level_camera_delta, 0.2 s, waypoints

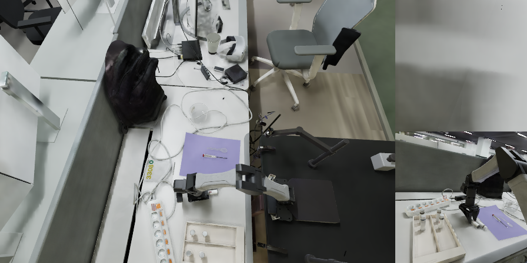R 56 1139 222, 12 99 0, -14 1 99, 39. Camera 1155, 0 89 45, 100 0 0

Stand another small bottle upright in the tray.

R499498498500501501499
